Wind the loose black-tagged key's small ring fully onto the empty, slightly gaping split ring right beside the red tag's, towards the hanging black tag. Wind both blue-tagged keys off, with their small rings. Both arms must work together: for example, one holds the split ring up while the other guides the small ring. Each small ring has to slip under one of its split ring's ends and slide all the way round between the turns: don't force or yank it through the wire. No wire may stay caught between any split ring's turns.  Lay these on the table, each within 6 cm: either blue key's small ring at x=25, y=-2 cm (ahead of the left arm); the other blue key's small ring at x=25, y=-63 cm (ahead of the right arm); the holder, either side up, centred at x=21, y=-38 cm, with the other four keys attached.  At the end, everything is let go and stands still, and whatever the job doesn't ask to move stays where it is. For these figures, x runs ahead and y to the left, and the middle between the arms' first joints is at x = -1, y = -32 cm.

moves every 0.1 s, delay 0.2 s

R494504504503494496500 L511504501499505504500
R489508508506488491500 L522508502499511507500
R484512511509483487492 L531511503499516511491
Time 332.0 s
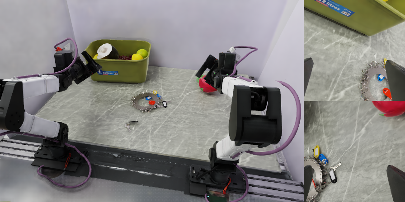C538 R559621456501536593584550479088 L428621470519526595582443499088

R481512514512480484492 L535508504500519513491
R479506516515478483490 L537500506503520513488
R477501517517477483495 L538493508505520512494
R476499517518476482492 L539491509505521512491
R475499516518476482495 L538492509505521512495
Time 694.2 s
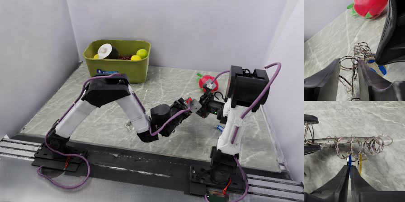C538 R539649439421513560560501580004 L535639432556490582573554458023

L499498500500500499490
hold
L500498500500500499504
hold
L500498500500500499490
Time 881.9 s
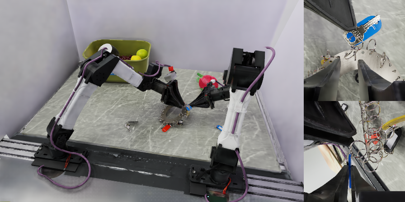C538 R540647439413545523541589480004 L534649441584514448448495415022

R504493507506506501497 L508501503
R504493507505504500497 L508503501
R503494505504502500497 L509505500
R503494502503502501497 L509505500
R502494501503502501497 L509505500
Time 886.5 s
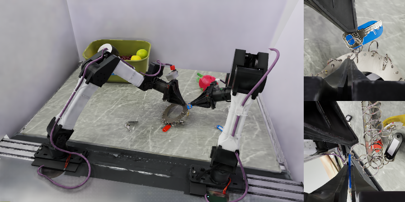C538 R541646440416542533538591482004 L536648442584514448448496414000

hold
hold
hold
hold
hold
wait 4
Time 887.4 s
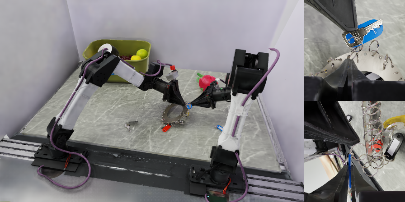C538 R541645440416542533539591482004 L536648442584514448448495414000

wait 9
R500500501494502500497 L500501500500500500514
R500499502488504500497 L499501500500500500509
R500499502482505499497 L499501500500500500514
R500499504478506498497 L498501499
R501500506476506496497 L498501499500500500512
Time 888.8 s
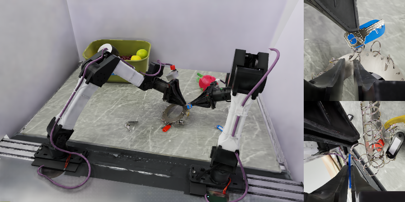C538 R541645440416543533537590479004 L536648442584514448448496414011

R502503505474507496497 L497501499500501500508
R500505504473507497497 L498501499500501500506
R499507503472507497497 L498501498
R498508503471506497497 L498501497
R498507503471506497497 L498501497
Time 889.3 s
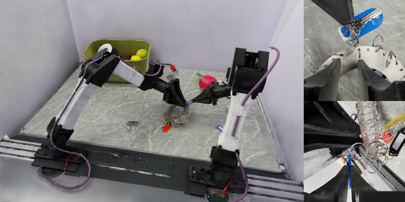C538 R542643441419551529536583457004 L536648442584514448448496414022

R498507502477505497497 L498501498
R498507500484503498497 L498501498
R499507500489502498497 L498501498
R499507501492501498497 L498501497
R499507502493500498497 L499500498
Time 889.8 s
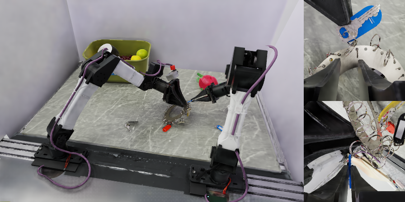C538 R542643442420557522534571439004 L536648442584514448448495415023

R499507502494500498497 L499500498
R499507502495500498497 L499500498
R499505500497500498497
R500503500
hold
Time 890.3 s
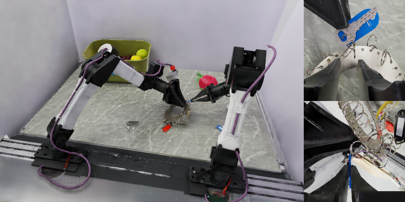C538 R542645442421558519534568435004 L536648442584514448448495415023

hold
hold
hold
hold
hold
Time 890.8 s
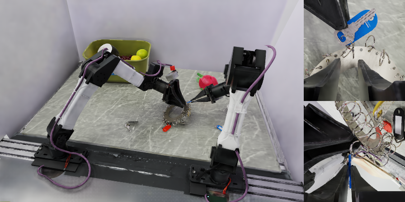C538 R542645442422560519535566434004 L535649441584514448448495415023

hold
L497497502
L495496504
L493495505
L492492505
R500500496 L492493500502492498509
R500500492499501499497 L493494495503484496509
R499501488 L495493492506477494506
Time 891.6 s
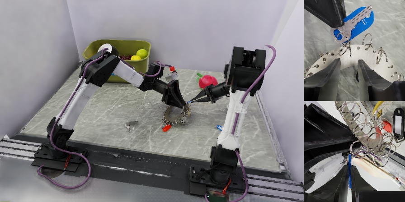C538 R542645442422560519535566434004 L534649440583514447447494415024

R498501484499502499497 L502486495509473491500
R498499483500503498497 L507481496512471489500
R499497484501503498497 L507478497513470488500
R499496486501503497497 L507478500514468488500
R499498486500503498497 L506479502514467488500
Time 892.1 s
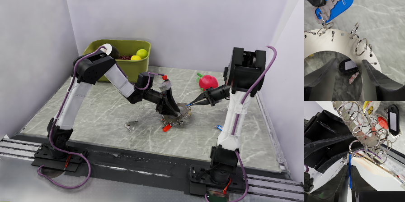C538 R541646438422560517534565432004 L528654432592517466465498406031

R498499485500504498497 L505480503515466489500
R497499485500504498497 L504480503515466489500
R497499485500504498497 L504480504515465489500
R496498487500504498497 L503479506514465490500
R495499487500504498497 L502479507514464490500
